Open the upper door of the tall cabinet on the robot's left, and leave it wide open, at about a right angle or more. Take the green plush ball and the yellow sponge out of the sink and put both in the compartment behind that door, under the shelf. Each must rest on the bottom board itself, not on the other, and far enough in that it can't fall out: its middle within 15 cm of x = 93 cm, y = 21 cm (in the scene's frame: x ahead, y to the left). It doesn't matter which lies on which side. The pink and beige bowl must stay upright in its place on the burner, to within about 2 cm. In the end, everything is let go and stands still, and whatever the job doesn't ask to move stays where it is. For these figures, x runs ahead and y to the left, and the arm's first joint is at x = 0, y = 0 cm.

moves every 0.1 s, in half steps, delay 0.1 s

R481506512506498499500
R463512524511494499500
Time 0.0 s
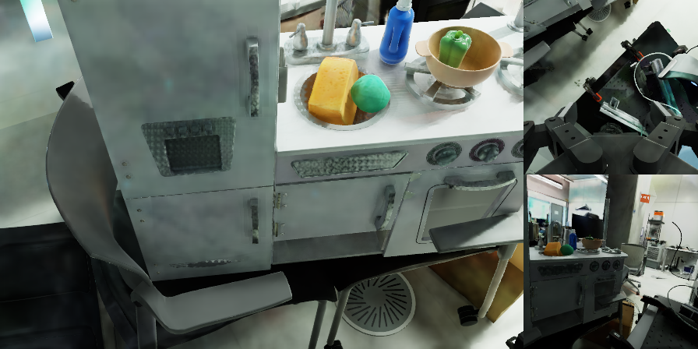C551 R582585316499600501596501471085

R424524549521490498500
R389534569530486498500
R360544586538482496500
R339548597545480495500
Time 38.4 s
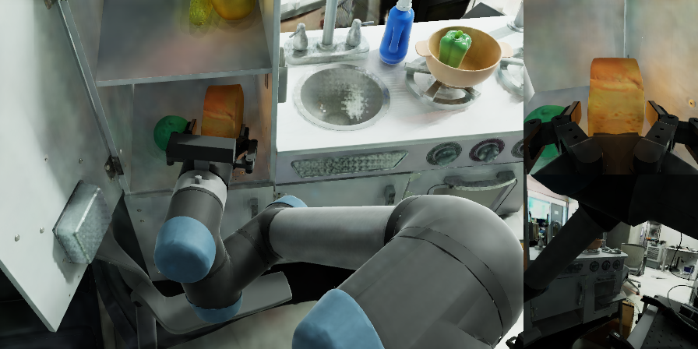C551 R482668413509521597599503490075

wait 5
R498492479
R495488460
R492478423
R488470391
R483456360
R483446337
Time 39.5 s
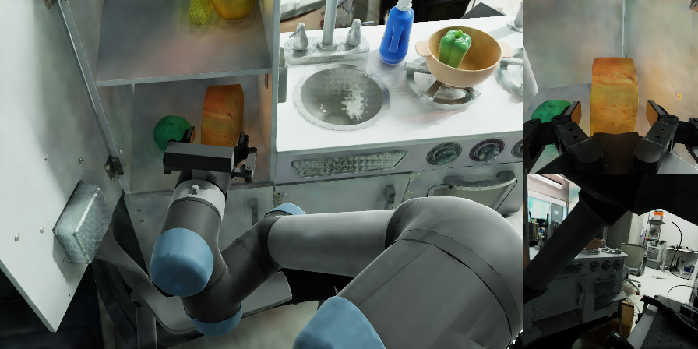C551 R481666406509522597599503490075

R482438327
R481434321
R484440344
R486448365
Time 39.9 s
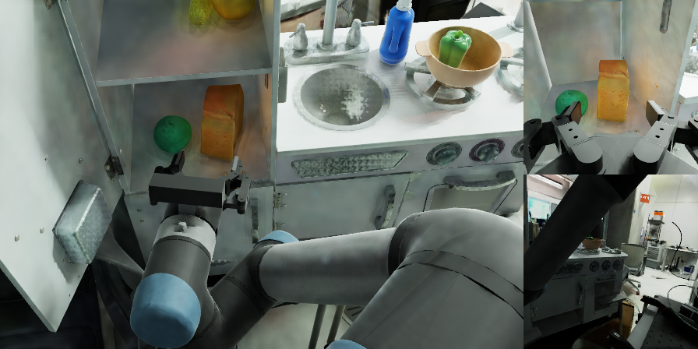C551 R479659386509522597599503490075

R490464406
R494476440
R496486466
R497492481
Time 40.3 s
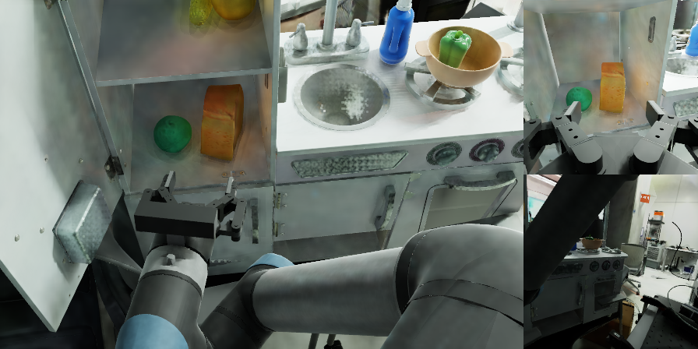C551 R478654374509521597599503490075

R497496490
R496498493
R497498495
R496500497
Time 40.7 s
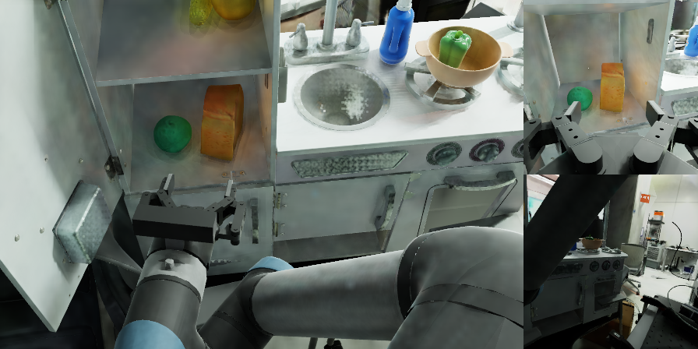C551 R478654372509521597599503490075

hold
hold
hold
hold
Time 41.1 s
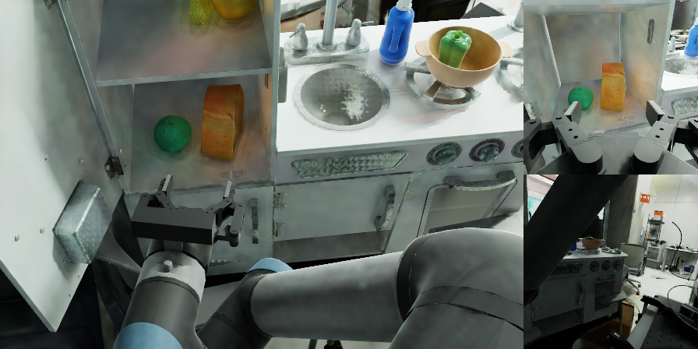C551 R478653372509521597599503490075

hold
hold
hold
hold
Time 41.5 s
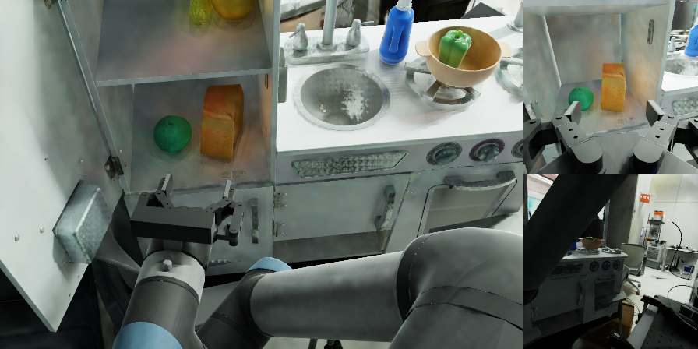C551 R478653372509521597599504490075

hold
hold
hold
hold
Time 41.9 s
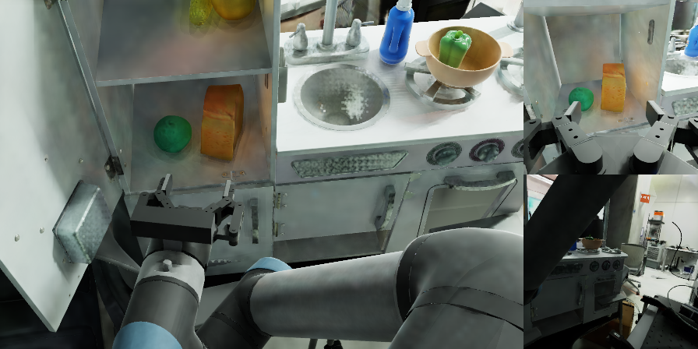C551 R478653372509521597599504490075

hold
hold
hold
hold
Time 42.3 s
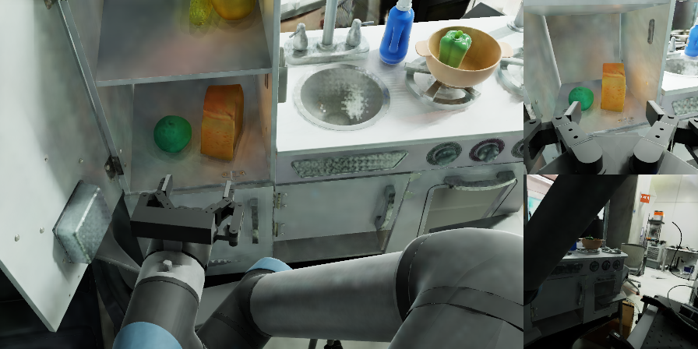C551 R478653372509521597599503490075

done
